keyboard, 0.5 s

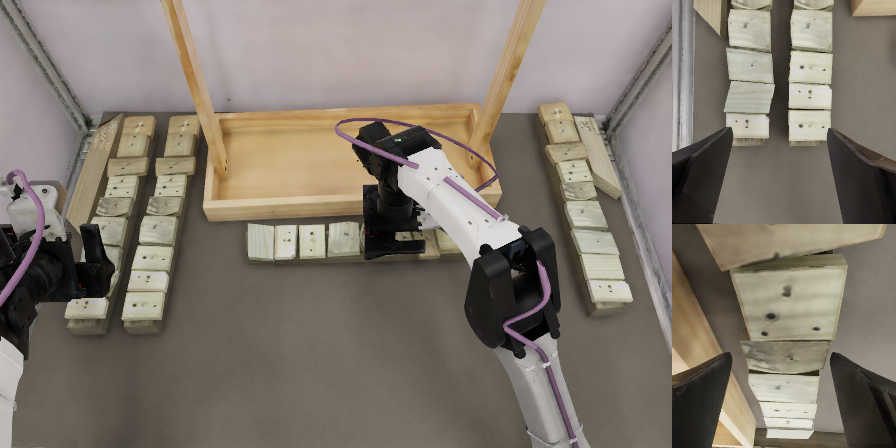R 61 816 457, 4 100 4, 0 4 -100, 80. L -378 677 328, -1 65 76, 100 0 1, 79. Camera 875, -1 86 51, 100 1 0

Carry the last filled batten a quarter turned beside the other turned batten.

R> x1
